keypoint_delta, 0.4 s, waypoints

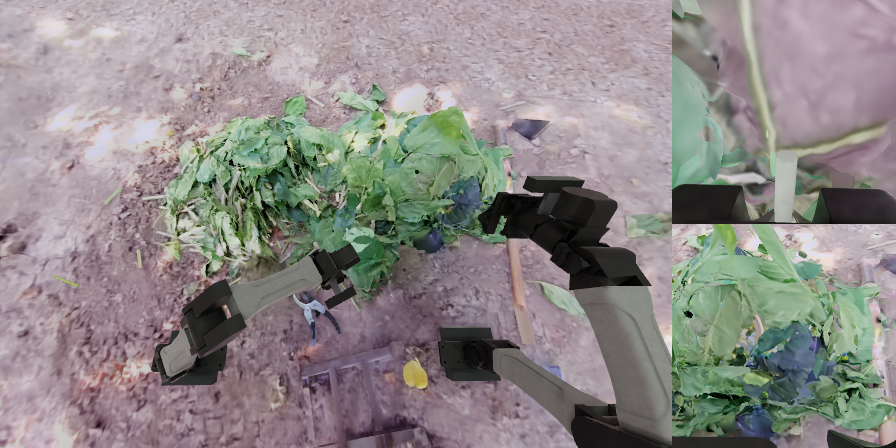R 418 568 211, 0 68 73, 100 0 0, 74. L -28 812 151, 4 99 12, -88 10 -46, 12. Camera 838, 2 95 32, 100 -2 0

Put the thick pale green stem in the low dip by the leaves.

R500500500500500500500500500 L498466500519498509498499498
